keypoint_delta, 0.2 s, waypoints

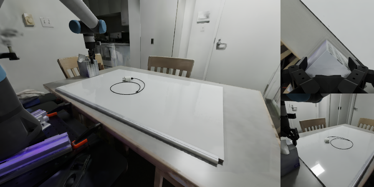R -394 184 981, 0 100 0, 21 0 -98, 85. Camera 296, 0 44 90, 100 1 0

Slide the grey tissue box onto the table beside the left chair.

R501497499500499502500500502
